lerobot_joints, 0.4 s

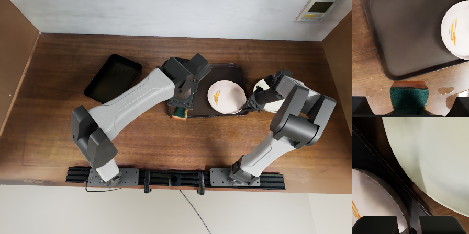R joints -26 111 67 -43 -22 16, 304 -314 25, 21 31 -93, -62 -69 -37, 2. L joints -48 104 97 -68 -9 -34, 245 -26 178, 29 -10 -95, -23 -97 3, 39. Camera -31 1 808, 35 -1 -94, 0 -100 1
{"right_j1.pos": -26.2, "right_j2.pos": 111.0, "right_j3.pos": 67.2, "right_j4.pos": -43.0, "right_j5.pos": -21.8, "right_j6.pos": 15.8, "right_grip.pos": 3, "left_j1.pos": -48.0, "left_j2.pos": 104.3, "left_j3.pos": 97.4, "left_j4.pos": -67.6, "left_j5.pos": -8.5, "left_j6.pos": -33.9, "left_grip.pos": 53}

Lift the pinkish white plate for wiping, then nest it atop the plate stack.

{"right_j1.pos": -17.6, "right_j2.pos": 98.5, "right_j3.pos": 65.8, "right_j4.pos": -48.2, "right_j5.pos": -22.6, "right_j6.pos": 21.0, "right_grip.pos": 0, "left_j1.pos": -48.3, "left_j2.pos": 106.0, "left_j3.pos": 99.0, "left_j4.pos": -67.5, "left_j5.pos": -10.0, "left_j6.pos": -36.8, "left_grip.pos": 48}
